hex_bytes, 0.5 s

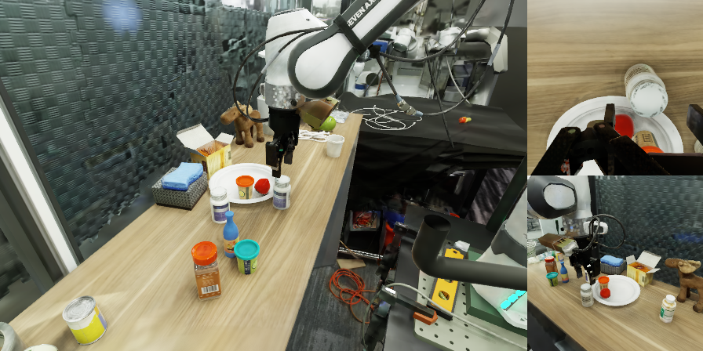R 47 357 622, 1 100 2, -45 2 -89, 65. Camera 470, 0 52 85, 100 0 0

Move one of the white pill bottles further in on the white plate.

7FD7FF7FC7FE7FC80733E
